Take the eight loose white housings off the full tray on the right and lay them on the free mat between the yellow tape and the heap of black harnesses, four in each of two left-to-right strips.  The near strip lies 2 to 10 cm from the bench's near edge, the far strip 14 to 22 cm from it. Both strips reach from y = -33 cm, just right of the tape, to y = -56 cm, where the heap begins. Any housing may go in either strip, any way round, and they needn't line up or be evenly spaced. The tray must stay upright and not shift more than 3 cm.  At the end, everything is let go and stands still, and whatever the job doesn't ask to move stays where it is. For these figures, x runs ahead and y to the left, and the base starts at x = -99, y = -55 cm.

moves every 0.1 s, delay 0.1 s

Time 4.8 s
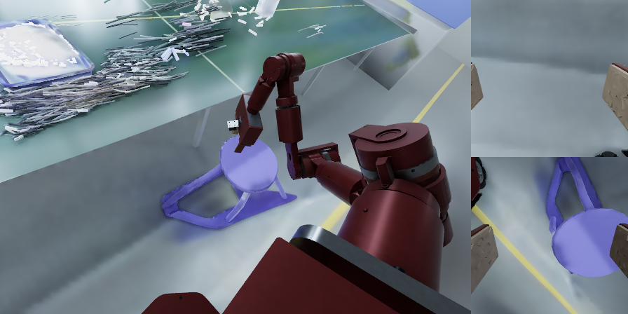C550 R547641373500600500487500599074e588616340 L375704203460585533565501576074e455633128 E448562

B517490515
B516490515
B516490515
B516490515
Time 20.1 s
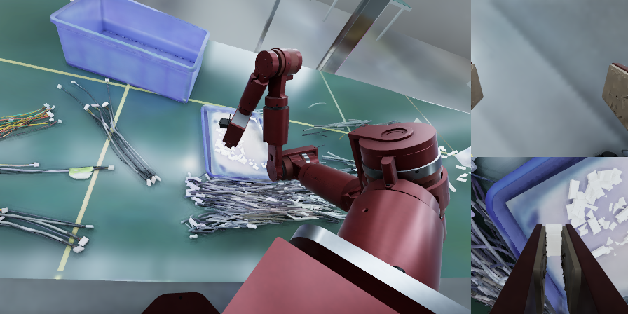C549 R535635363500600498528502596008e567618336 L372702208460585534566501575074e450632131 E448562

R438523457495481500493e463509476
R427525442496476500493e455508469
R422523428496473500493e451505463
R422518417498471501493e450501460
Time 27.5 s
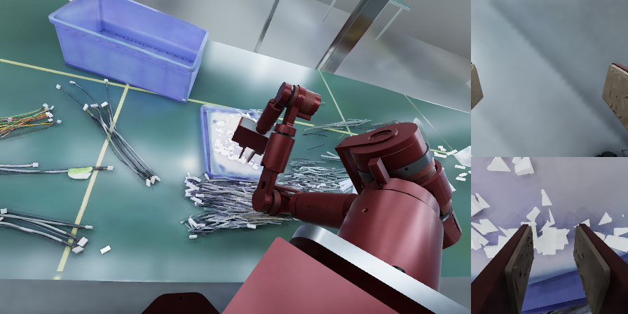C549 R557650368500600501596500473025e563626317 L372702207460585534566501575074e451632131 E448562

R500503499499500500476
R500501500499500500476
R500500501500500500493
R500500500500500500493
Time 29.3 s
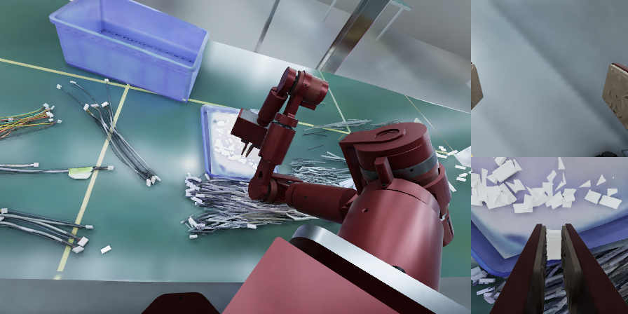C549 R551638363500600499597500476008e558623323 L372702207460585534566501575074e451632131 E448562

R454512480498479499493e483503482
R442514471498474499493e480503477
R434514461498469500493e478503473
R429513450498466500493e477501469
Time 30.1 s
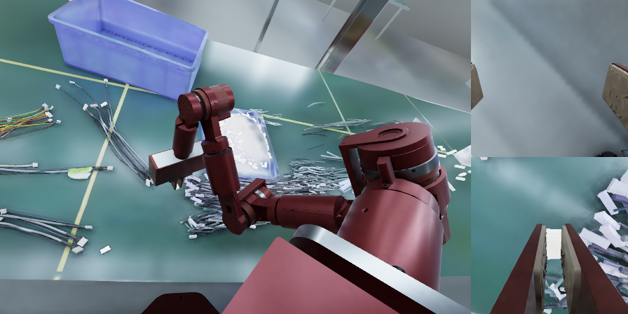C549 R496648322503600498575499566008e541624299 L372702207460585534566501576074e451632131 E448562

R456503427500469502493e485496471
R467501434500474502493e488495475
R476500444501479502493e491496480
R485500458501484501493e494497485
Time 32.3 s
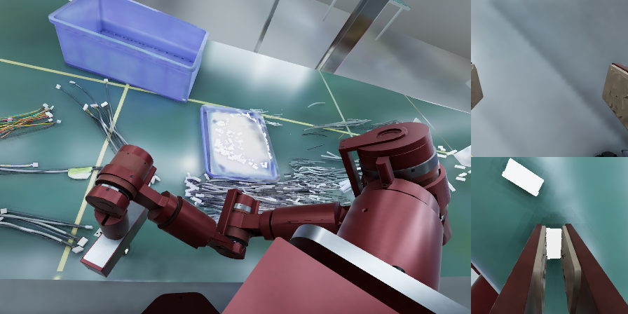C549 R478660287500600500535500594008e539624287 L372702207460585534566501576074e451632131 E448562

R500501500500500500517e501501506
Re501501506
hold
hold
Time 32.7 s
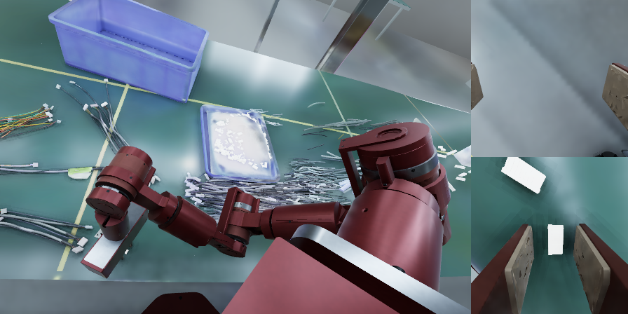C549 R479661287500600500535500593025e539625288 L372702207460585534566501576074e451632131 E448562

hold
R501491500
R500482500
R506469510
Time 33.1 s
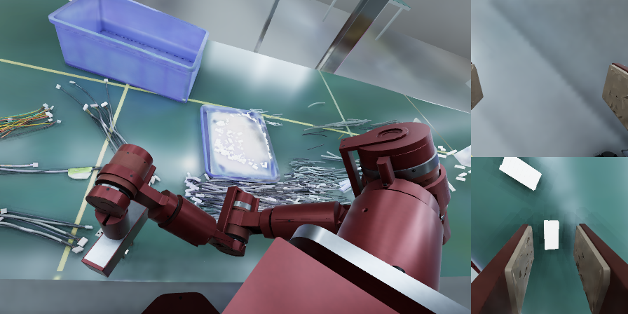C549 R479658287501600500535499594025e538624289 L372702207460585534566501576074e451632131 E448562

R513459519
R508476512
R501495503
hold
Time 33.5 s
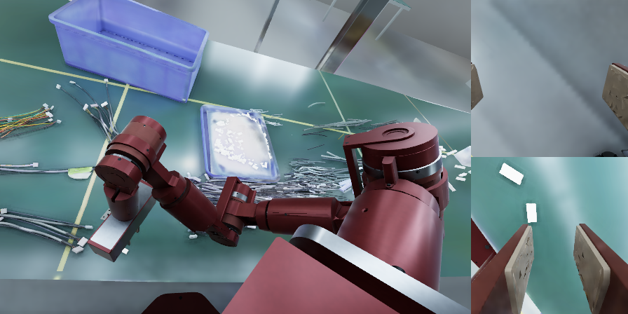C549 R482647292500600500536500593025e534622293 L372702207460585534566501576074e451632131 E448562

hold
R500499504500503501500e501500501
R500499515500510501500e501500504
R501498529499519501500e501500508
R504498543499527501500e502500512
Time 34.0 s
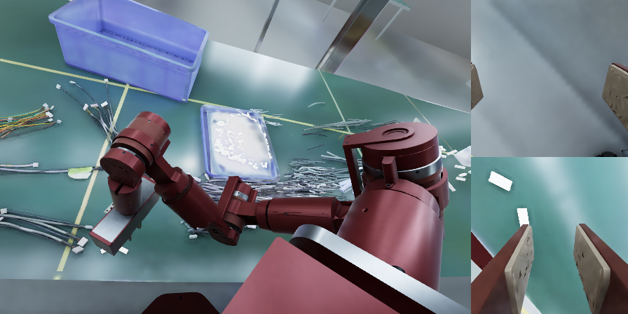C549 R482646298499600499550501587025e535622295 L372702207460585534566501576074e451632131 E448562

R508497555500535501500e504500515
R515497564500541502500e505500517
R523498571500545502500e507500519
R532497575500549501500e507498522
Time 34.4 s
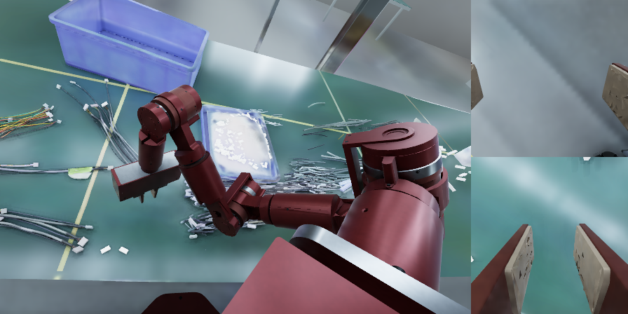C549 R489645325497600501591503541025e537621302 L372702207460585534566501576074e451632131 E448562

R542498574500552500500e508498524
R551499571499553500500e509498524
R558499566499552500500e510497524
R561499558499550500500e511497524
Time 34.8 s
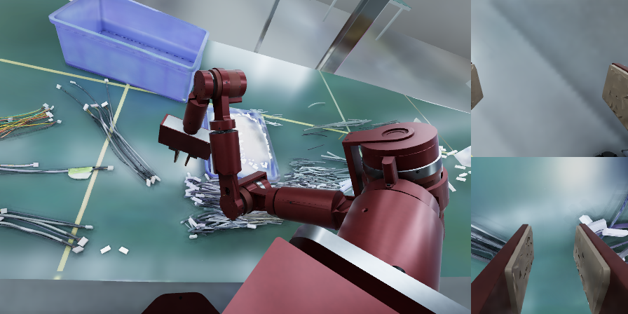C549 R507644353497600502596503471025e540621311 L372702207460585534566501576074e451632131 E448562

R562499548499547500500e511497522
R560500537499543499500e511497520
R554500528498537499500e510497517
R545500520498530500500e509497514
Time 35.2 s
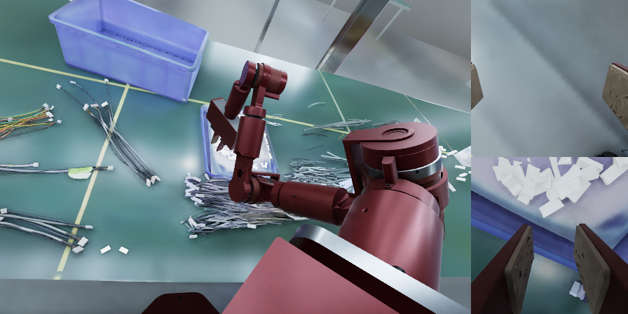C549 R536645373500600500549500413025e545619320 L372702207460585534566501576074e451632131 E448562

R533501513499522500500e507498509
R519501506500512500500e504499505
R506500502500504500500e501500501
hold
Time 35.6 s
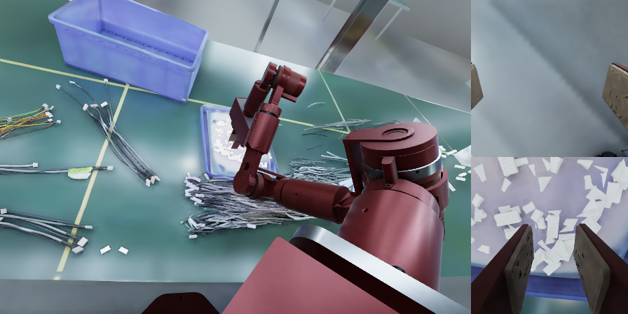C549 R545645377499600499529500404025e547618324 L372702207460585534566501575074e451632131 E448562

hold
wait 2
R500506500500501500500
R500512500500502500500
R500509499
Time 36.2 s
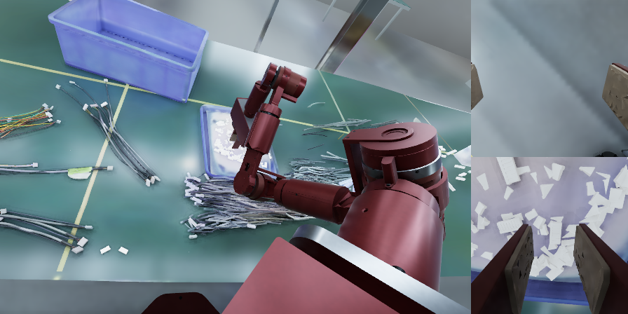C549 R546646378500600500527500404025e547619323 L372702207460585534566501576074e451632131 E448562

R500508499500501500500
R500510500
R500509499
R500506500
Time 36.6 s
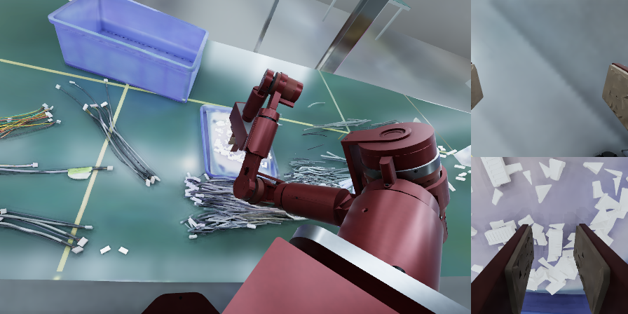C549 R546650377500600500526500403025e548620321 L372702207460585534566501576074e451632131 E448562

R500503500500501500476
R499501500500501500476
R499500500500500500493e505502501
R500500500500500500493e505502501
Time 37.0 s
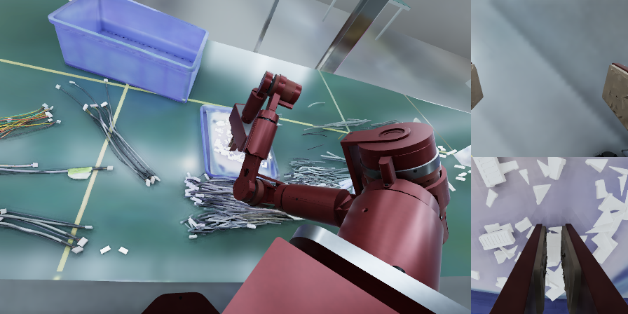C549 R545651377500600500525500403008e548620320 L372702207460585534566501576074e451632131 E448562

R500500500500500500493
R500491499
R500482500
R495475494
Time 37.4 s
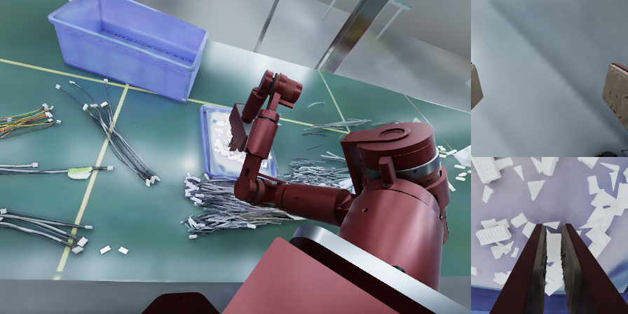C549 R545649377500600499525499403008e548620321 L372702207460585534566501576074e451632131 E448562

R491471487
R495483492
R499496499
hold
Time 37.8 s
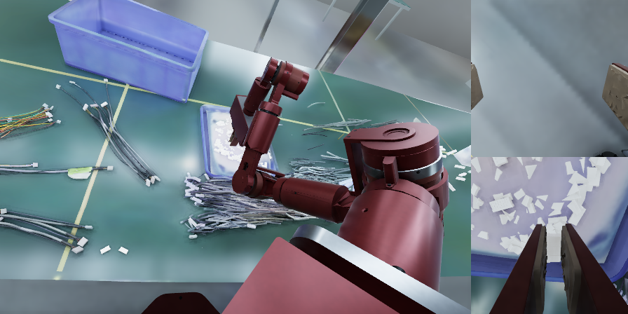C549 R543640374499600500525500403008e546618324 L372702207460585534566501576074e451632131 E448562

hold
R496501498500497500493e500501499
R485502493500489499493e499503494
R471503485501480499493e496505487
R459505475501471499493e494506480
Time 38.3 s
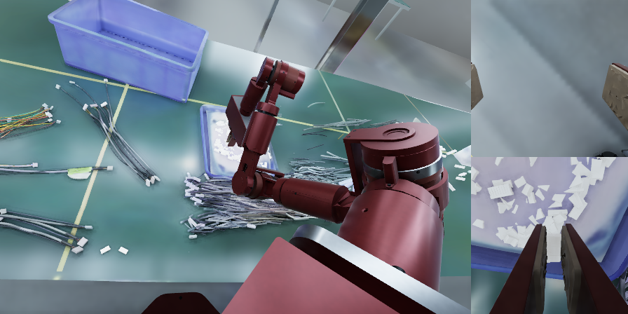C549 R539640372500600501536501407008e546619322 L372702207460585534566501576074e451632131 E448562

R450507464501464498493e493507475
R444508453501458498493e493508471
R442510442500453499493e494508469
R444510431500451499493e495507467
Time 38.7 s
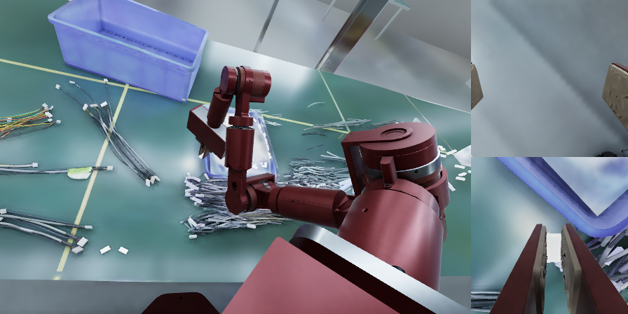C549 R513644351501600503587500451008e542622309 L372702207460585534566501576074e451632131 E448562

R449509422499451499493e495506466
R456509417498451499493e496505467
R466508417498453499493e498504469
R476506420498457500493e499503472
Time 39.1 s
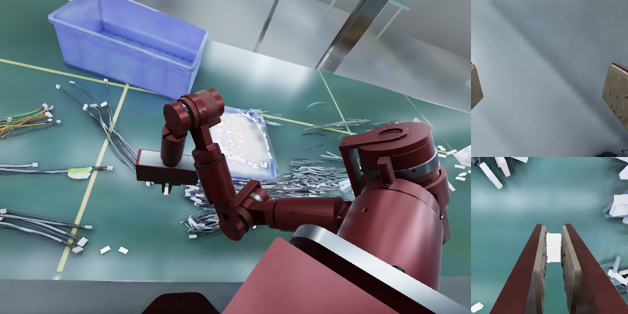C549 R495647321501600503599499516008e540624297 L372702207460585534566501576074e451632131 E448562

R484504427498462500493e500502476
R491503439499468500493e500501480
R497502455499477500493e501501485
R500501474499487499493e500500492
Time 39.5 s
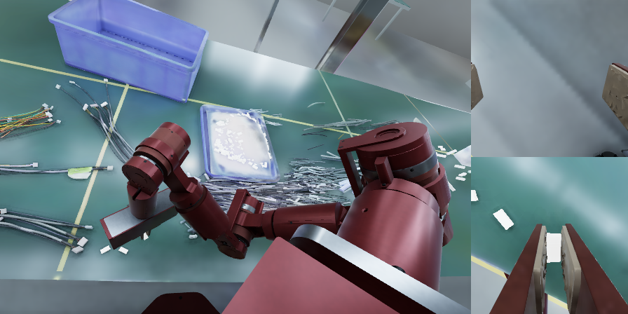C549 R489649292500600501577500564008e540625287 L372702207460585534566501576074e451632131 E448562

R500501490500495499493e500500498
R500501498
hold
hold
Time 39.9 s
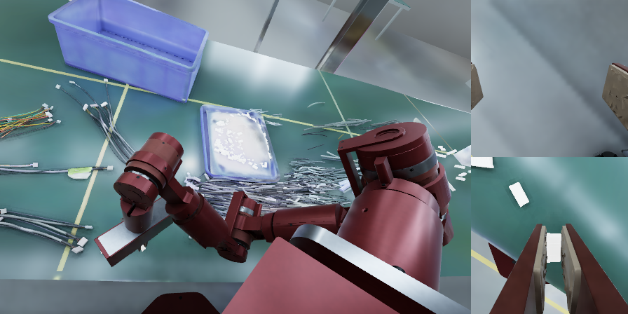C549 R489649288500600501571499570008e541625285 L372702207460585534566501576074e451632131 E448562

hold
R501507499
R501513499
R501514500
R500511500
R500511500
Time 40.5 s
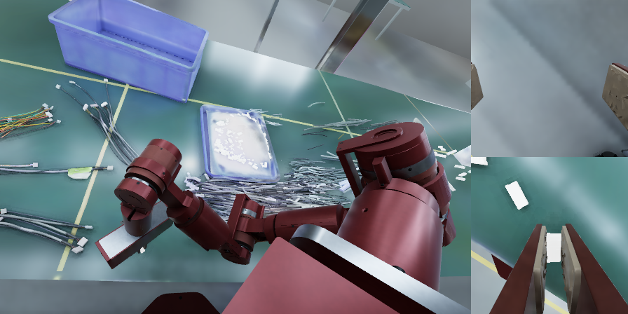C549 R488654287500600500571500571008e543626285 L372702207460585534566501576074e451632131 E448562

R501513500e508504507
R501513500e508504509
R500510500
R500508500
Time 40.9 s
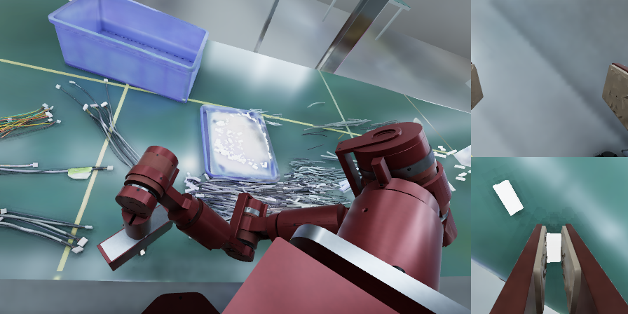C549 R488658287500600500571500571008e546627287 L372702207460585534566501576074e451632131 E448562

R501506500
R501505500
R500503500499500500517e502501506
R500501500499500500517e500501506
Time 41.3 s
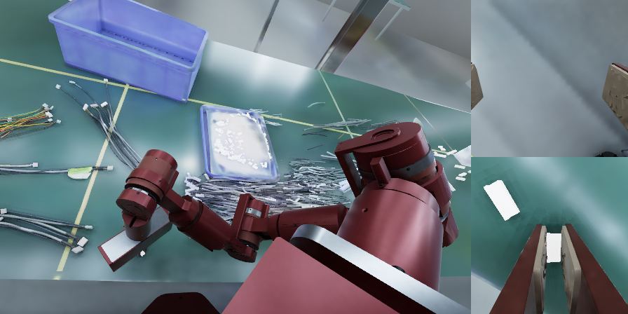C549 R489661287500600499571500570020e547628287 L372702207460585534566501576074e451632131 E448562

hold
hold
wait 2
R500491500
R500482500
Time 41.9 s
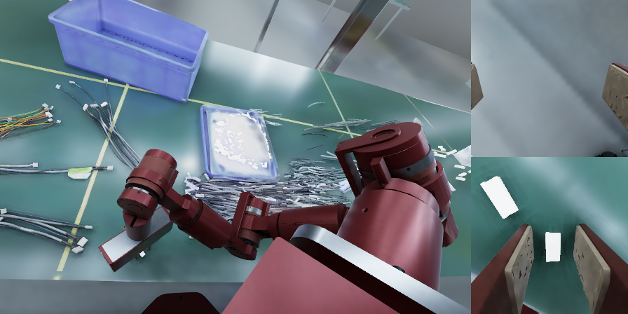C549 R489660287501600500571500571025e546628289 L372702207460585534566501576074e451632131 E448562

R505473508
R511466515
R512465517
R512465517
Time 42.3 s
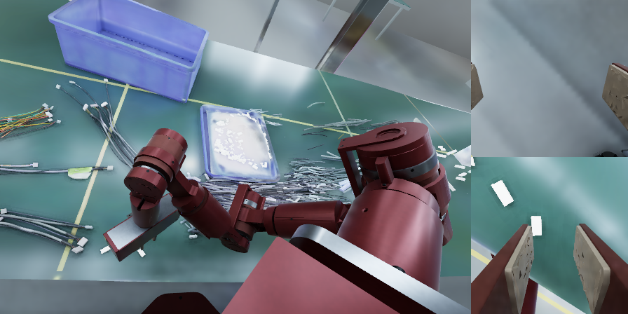C549 R493646292501600499571500571025e541625292 L372702207460585534566501576074e451632131 E448562

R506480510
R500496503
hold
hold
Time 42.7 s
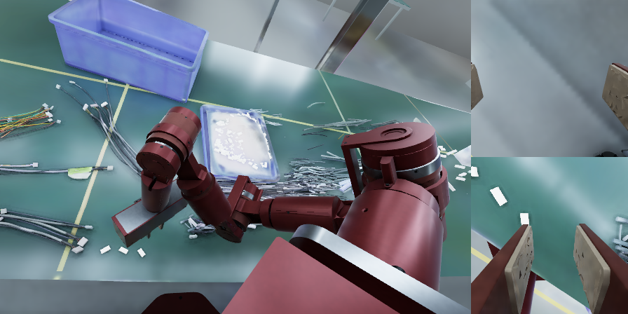C549 R494641295500600500571500570025e538624297 L372702207460585534566501576074e451632131 E448562

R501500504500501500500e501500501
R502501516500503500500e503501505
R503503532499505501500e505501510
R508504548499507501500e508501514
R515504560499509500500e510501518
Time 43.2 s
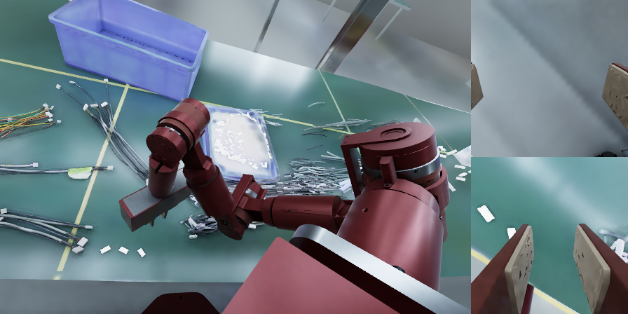C549 R495641305499600499574502567025e540624299 L372702207460585534566501576074e451632131 E448562

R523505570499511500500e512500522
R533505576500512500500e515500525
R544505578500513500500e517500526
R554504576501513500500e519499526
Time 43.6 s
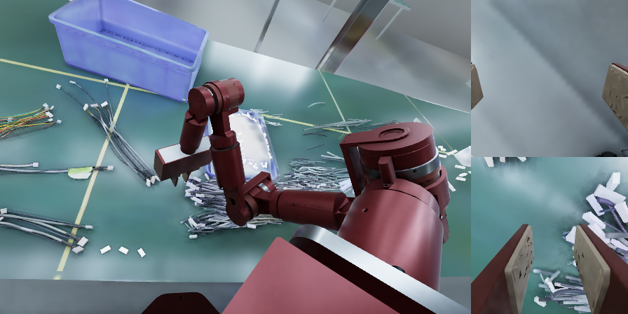C549 R510644340498600498585503553025e547624310 L372702207460585534566501576074e451632131 E448562

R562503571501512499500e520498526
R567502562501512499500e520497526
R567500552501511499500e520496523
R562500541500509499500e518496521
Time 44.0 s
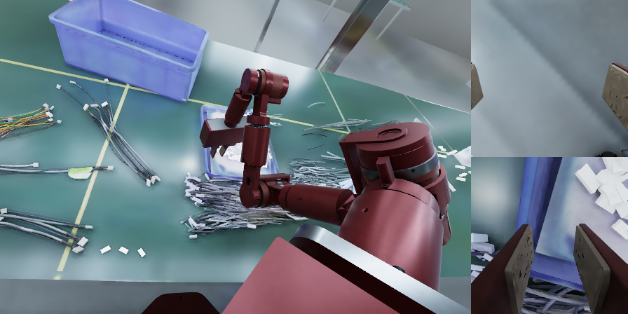C549 R538645368499600500592501538025e555623321 L372702207460585534566501575074e451632131 E448562

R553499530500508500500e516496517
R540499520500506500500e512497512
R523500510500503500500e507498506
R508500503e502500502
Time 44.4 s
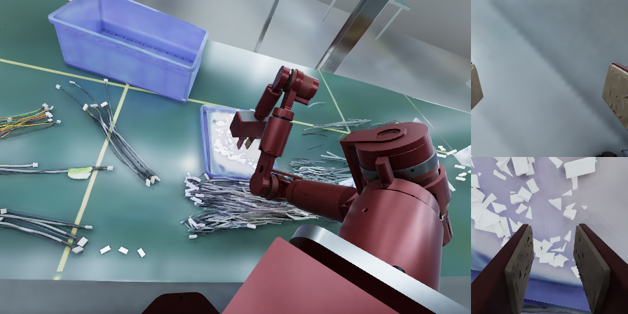C549 R555645377499600499595502530025e560621326 L372702207460585534566501575074e451632131 E448562

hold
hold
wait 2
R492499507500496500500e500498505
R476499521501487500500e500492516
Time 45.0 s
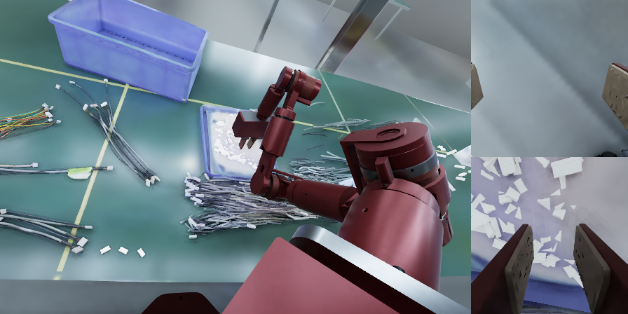C549 R554645378499600499594501533025e560620329 L372702207460585534566501575074e451632131 E448562

R466500529501483500500e500488523
R474500522500487500500e500489519
R490499509500495500500e500495509
R498499501
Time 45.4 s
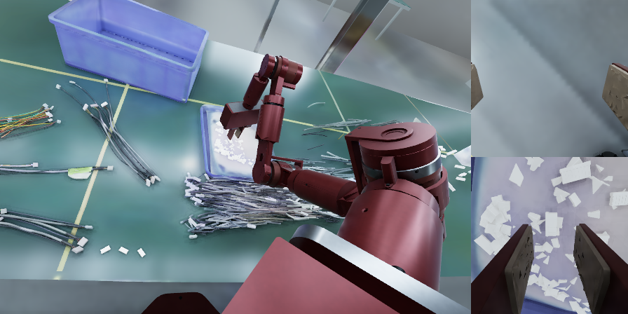C549 R544645386499600499587501549025e561618334 L372702207460585534565501576074e451632131 E448562

hold
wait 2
R501506500
R501512500
R500510500
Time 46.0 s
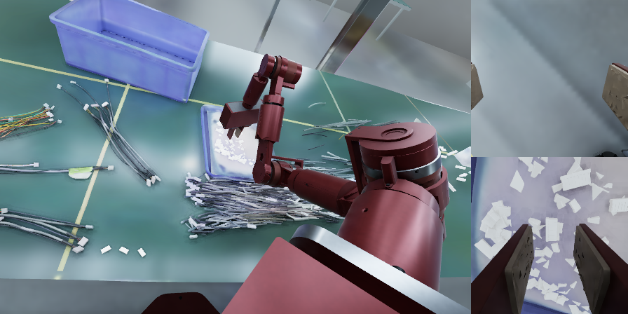C549 R545646387499600500587500549025e561618334 L372702207460585534566501576074e451632131 E448562

R500509499
R500510499
R500509499
R501507500
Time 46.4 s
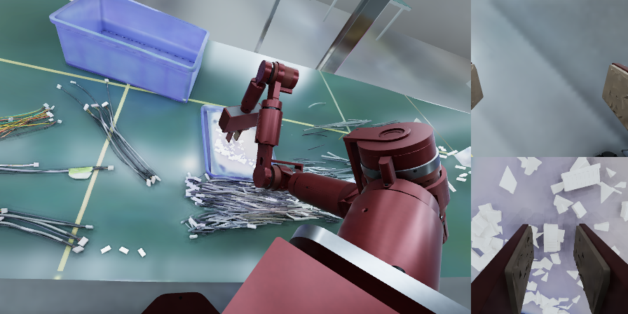C549 R545650387499600500587500549025e562619332 L372702207460585534566501576074e451632131 E448562

R500503500500500500476
R500501500500500500476
R500500500500500500493
R500500500500500500493
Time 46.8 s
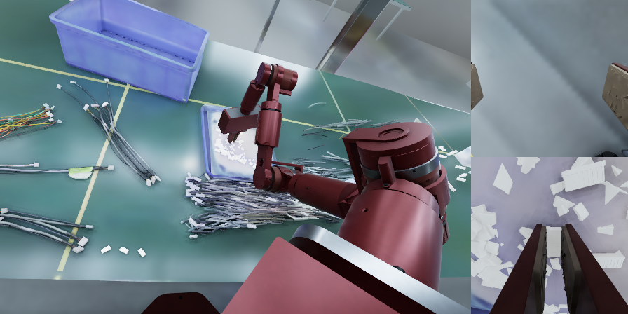C549 R545651387499600500587500549008e562619331 L372702207460585534566501576074e451632131 E448562

R500500500500500500493
R500491500
R500482500
R491470494
R483462488
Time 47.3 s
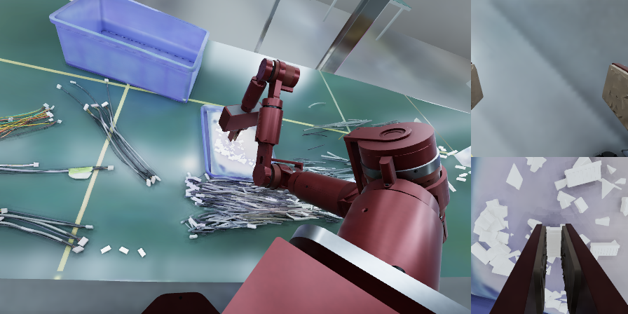C549 R543644385499600499587501549008e559617334 L372702207460585534566501575074e451632131 E448562

R480459486
R480459486
R489477493e493490511
R497495499
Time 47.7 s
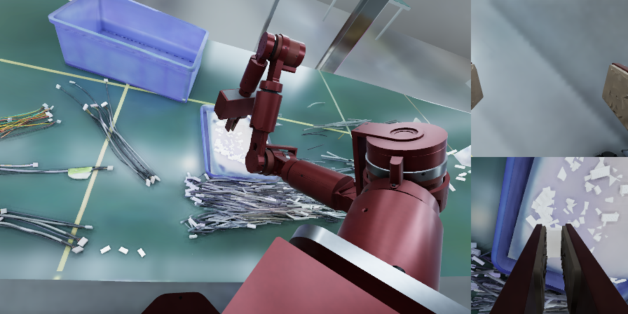C549 R535629380499600500587501549008e553612339 L372702207460585534565501576074e451632131 E448562

hold
hold
hold
R497502496500498499493e499501498
R486509484500492497493e496507489
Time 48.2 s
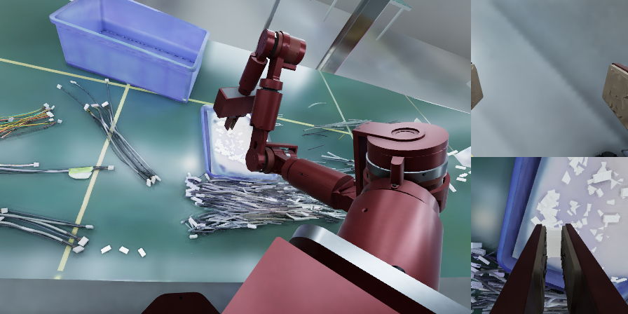C549 R536629380499600500587500550008e553613338 L372702207460585534566501576074e451632131 E448562

R473518469500484495493e492514477
R462526451501477494493e489519465
R456530434501472495493e490522455
R454530418499469496493e491522449
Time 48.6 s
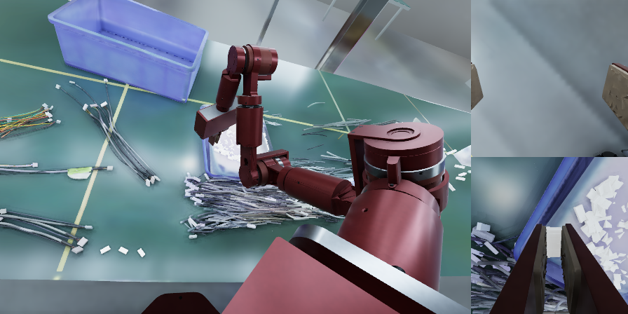C549 R520639359508600503566493575008e550619325 L372702207460585534566501576074e451632131 E448562

R456527406498466498493e492519445
R462522399498465501493e495516442
R469515396497467502493e498512444
R477508401496470503493e499507450
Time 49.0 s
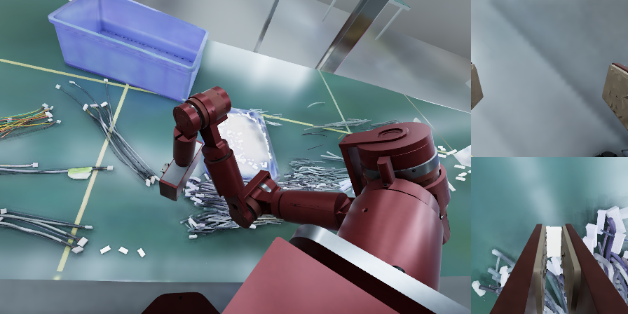C549 R503649317506600504520495598008e547626302 L372702207460585534566501576074e451632131 E448562

R485502415496475504493e501504457
R492499435497481504493e501502467
R496498461498489503493e501501481
R499499486499496501493e500500493
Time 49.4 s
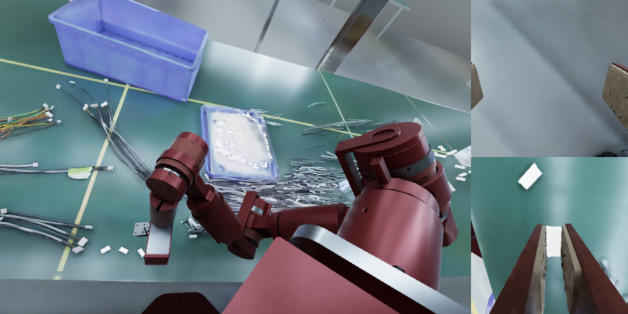C549 R499649288500600500491500600008e547628288 L372702207460585534566501576074e451632131 E448562

R500500498
hold
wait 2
R500506500
R500512500
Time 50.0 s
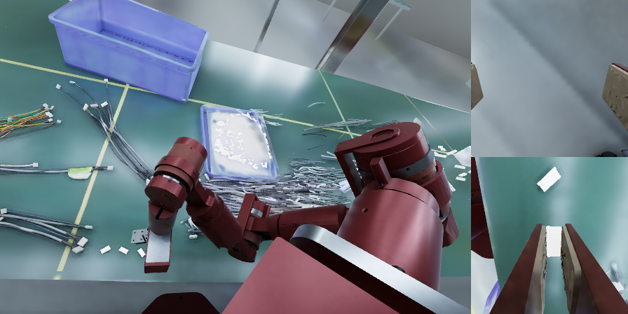C549 R498649288500600500490500600008e548628287 L372702207460585534566501576074e451632131 E448562

R500514499
R500511500
R501511500
R501513500
